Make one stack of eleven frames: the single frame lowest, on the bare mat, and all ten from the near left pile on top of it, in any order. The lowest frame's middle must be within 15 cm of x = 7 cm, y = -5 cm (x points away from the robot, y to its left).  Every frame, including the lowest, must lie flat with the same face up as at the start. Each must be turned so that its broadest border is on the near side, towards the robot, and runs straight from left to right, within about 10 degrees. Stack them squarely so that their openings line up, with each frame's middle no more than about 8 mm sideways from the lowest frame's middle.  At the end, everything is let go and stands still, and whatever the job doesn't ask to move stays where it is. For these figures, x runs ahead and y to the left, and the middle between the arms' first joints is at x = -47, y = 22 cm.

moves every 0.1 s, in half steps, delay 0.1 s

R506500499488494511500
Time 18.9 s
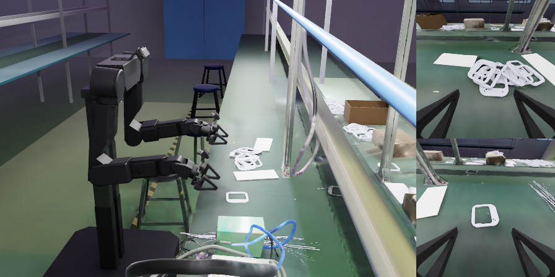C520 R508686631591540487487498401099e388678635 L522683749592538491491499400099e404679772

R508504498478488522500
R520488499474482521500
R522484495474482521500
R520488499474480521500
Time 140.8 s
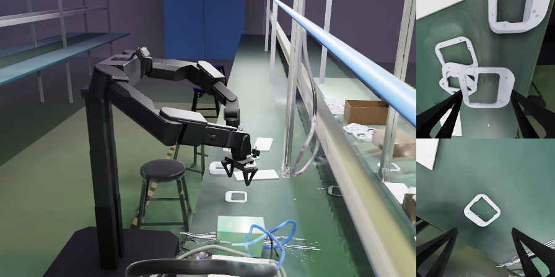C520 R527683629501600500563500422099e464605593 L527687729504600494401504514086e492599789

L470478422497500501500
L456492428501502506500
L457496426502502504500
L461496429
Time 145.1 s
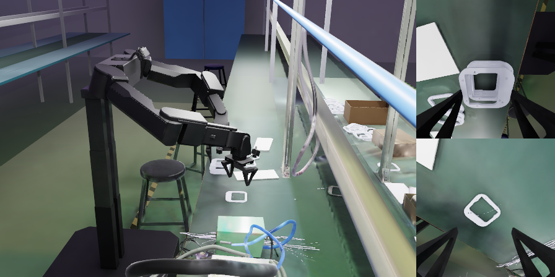C520 R527683629501600500563500422099e464605593 L512692697501600500400501510086e497608765

L492508502
L492508502
L494504501
L494504501
L494504501
L496504502
L494504501
L494504501
L497502501
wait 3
L499506502
L497512501
L499514502
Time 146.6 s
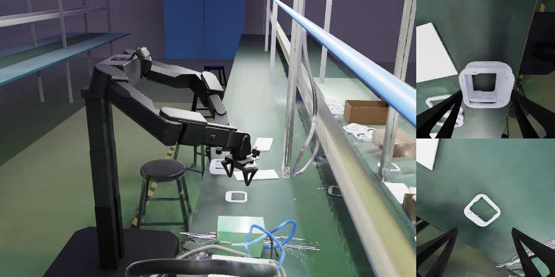C520 R527683629501600500563500422099e464605593 L511693697500600499401500510086e497609765

L501510503
L504504501
L506500499
L504502501
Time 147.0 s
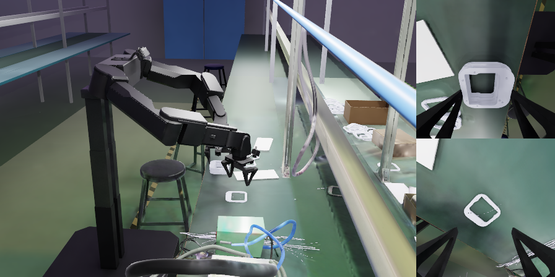C520 R527683629501600500563500422099e464605593 L510695697500600499401500510086e497610765

L506500499
L506500499
hold
hold
hold
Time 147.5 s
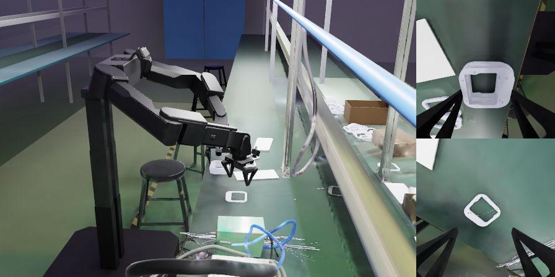C520 R527683629501600500563500422099e464605593 L511695697500600500400500510086e497610765

hold
hold
L500500500500500500515
L500500500500500500515
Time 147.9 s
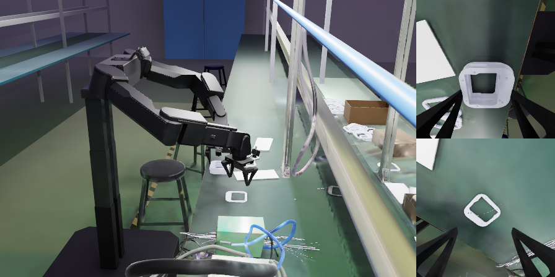C520 R527683629501600500563500422099e464605593 L511695697500600500400500510087e497610765

L500500500500500500511
hold
hold
hold
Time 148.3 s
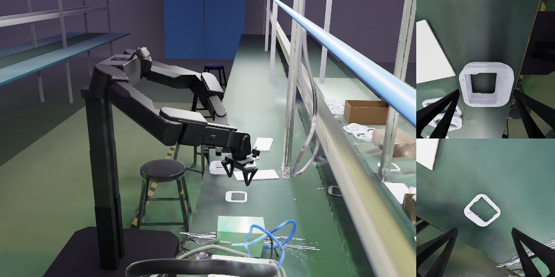C520 R527683629501600500563500422099e464605593 L511695697500600500400500510099e497610765

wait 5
L500494500
L503490499
L503482499
L504474498
L502462497
L507450497
L521454509497486498500
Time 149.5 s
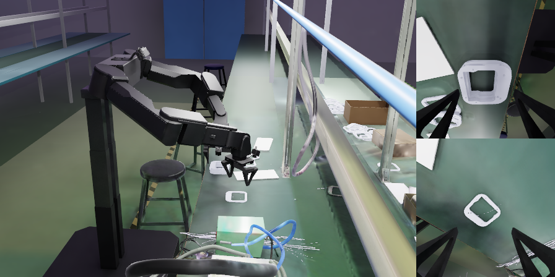C520 R527683629501600500563500422099e464605593 L510693698499600502401499510099e497609765

L534462525494468498500
L541472539494462498500
L538478540496462499500
L534482532496464499500
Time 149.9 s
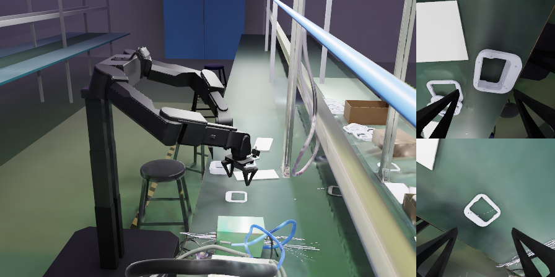C520 R527683629501600500563500422099e464605593 L516689702500600501401500489099e497607770

L535484530496466499500
L533488536494462501500
L534492539494460501500
L535498542496462502500e494496527
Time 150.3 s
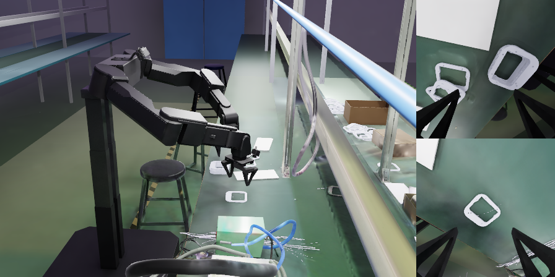C520 R527683629501600500563500422099e464605593 L523686707501600499406501465099e496607775

L535500542496462502500e495494523
L540496545499462502500
L540498548499460502500
L546498547497460501500
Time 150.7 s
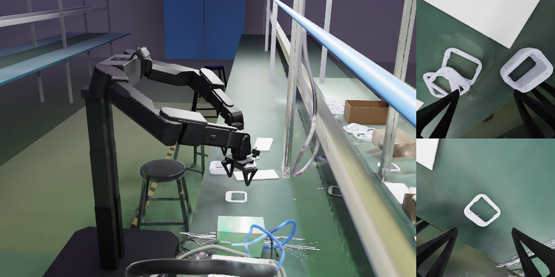C520 R527683629501600500563500422099e464605593 L528687713500600498418499442099e495607778

L539498543496460502500
L537502546496460502500
L535504545496460502500
L537506546496458502500
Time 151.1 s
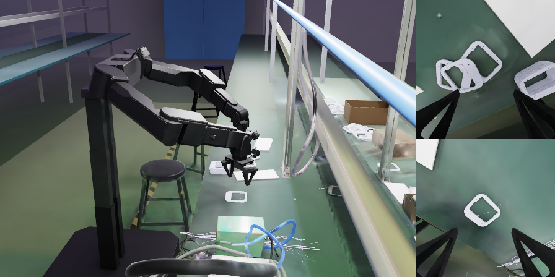C520 R527683629501600500563500422099e464605593 L536687720500600497436498423099e494608780

L536506543496460502500
L533510541496462502500
L529512536496466502500
L520510528496474502500
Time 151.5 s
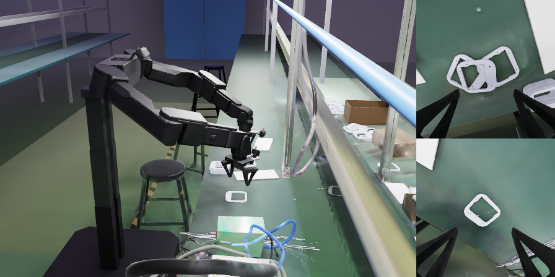C520 R527683629501600500563500422099e464605593 L542689727501600496458497409099e493610781

L512514515497486501500
L505514503497494501500
L499516497
L498514492
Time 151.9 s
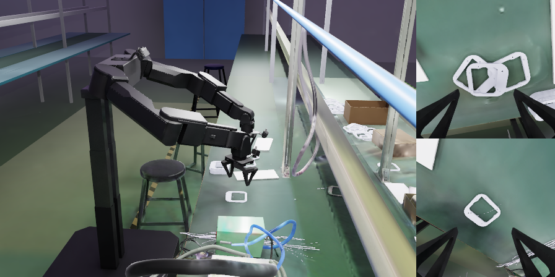C520 R527683629501600500563500422099e464605593 L544692730501600496466497406099e493612781

L500508493
L501508496
L501510498
L498512496
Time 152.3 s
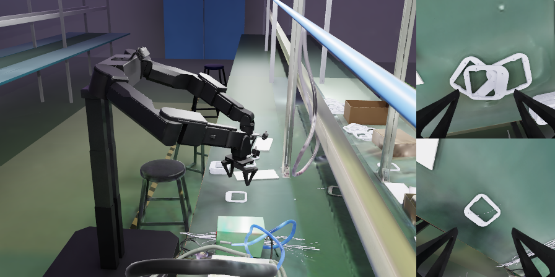C520 R527683629501600500563500422099e464605593 L544694730501600496466496406099e493613780

L498508496
L499502494
hold
hold
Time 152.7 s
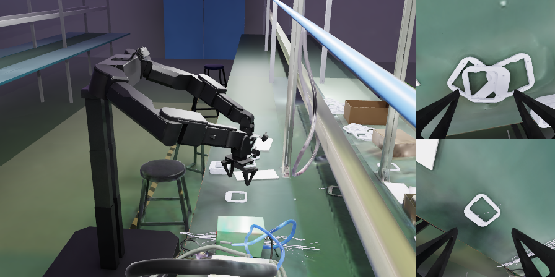C520 R527683629501600500563500422099e464605593 L544696730501600496466496406099e493614779

hold
L499506497
L500512500
L497516501
L499512502
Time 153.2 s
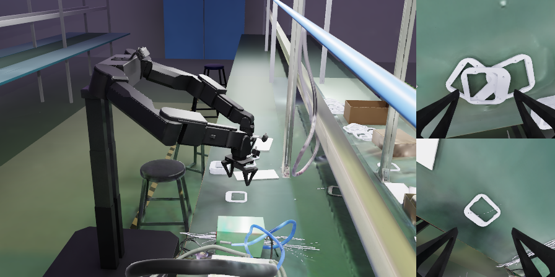C520 R527683629501600500563500422099e464605593 L544697729501600495466496406099e493615779

L500510500
L500512500
L498512499
L498506499
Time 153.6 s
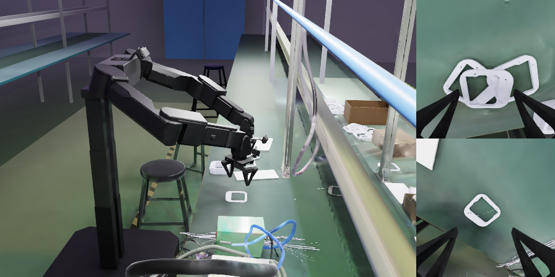C520 R527683629501600500563500422099e464605593 L544699729501600495466495406099e492616778

hold
L500500500498500499479
L500500500498500499479
L500500500500500500490
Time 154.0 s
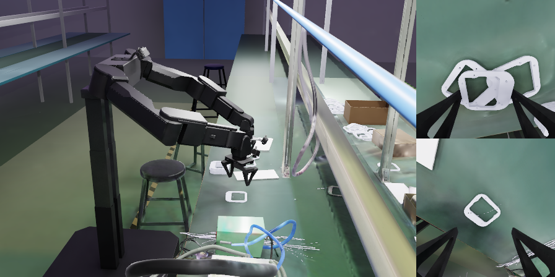C520 R527683629501600500563500422099e464605593 L544700729501600495466495406087e492616778

L500500500500500500494
L500500500498500499494
L500500500500500500494
L499500502500500500504
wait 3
L499490502
L501482503
L502456501
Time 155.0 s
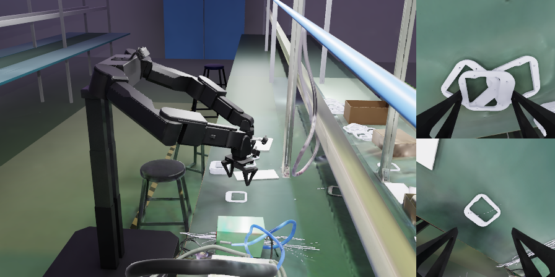C520 R527683629501600500563500422099e464605593 L544700729501600495467495406086e492616778

L505432503
L504426491499516494500
L498430477498532492500
L482450469502538494500
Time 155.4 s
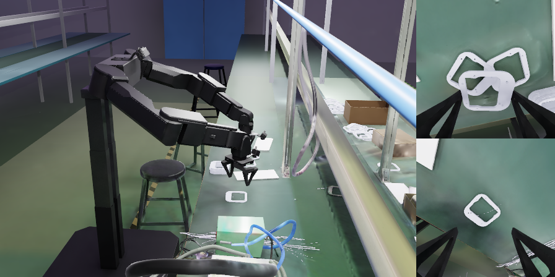C520 R527683629501600500563500422099e464605593 L542692728499600494461494408086e492612781

L471464471503538495500
L472472474503538495500
L472472474503538495500
L473476475505538496500
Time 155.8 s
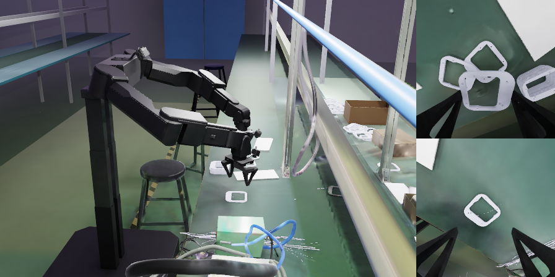C520 R527683629501600500563500422099e464605593 L536687721500600494438495422086e493609782

L471478471505538496500
L472482470503538495500
L468482462503540495500
L468484457503540495500
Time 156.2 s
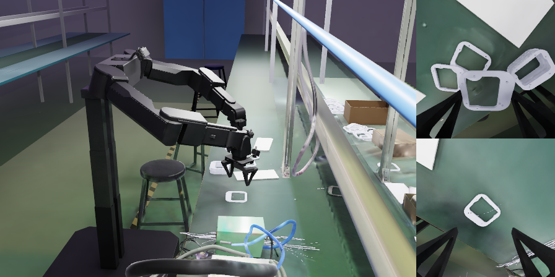C520 R527683629501600500563500422099e464605593 L530685716499600496420497440086e494606781

L466484454502540497500
L467486456503540495500
L467488459503540495500
L465492458502540497500e514472464
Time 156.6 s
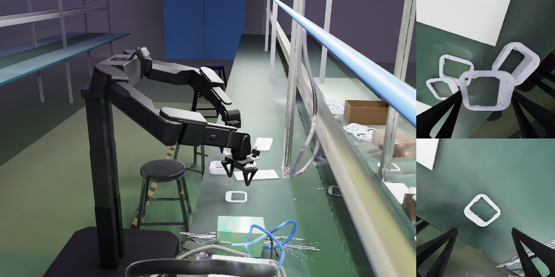C520 R527683629501600500563500422099e464605593 L523684709499600497407498463086e495605777

L467492459503540495500e515472459
L469492463505540496500
L469496460504540498500
L473504465505536496500
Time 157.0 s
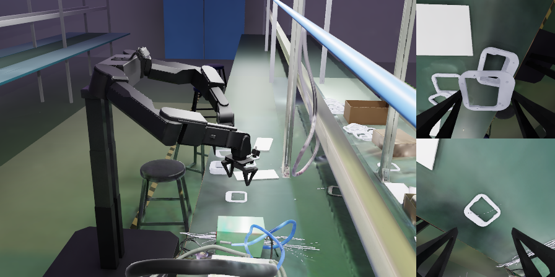C520 R527683629501600500563500422099e464605593 L515684701499600498401499490086e497602771

L479504470503530495500
L487504480503524495500
L498508492502514497500
L504510498
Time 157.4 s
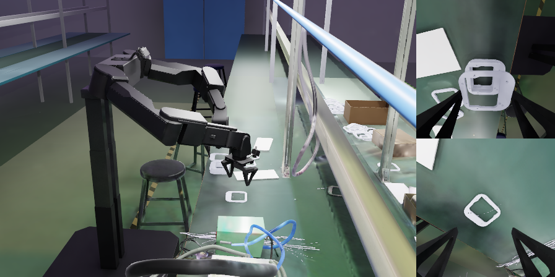C520 R527683629501600500563500422099e464605593 L510686696499600498400499509086e498603766

L509514504
L508516506
L505512503
L500516500
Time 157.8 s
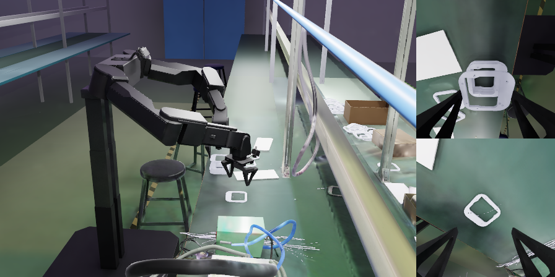C520 R527683629501600500563500422099e464605593 L511687696501600498400501510086e498603765

L499520502
L498522503
L499516504
L501510503
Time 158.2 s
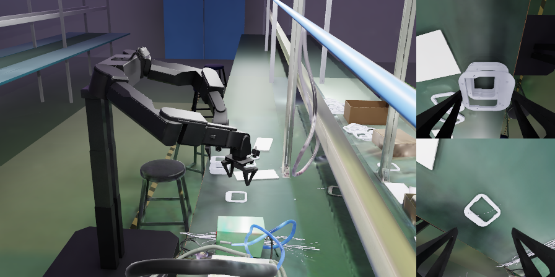C520 R527683629501600500563500422099e464605593 L511689696500600498400501510086e498604764

L500506500
L499506502
L499506502
L502504501
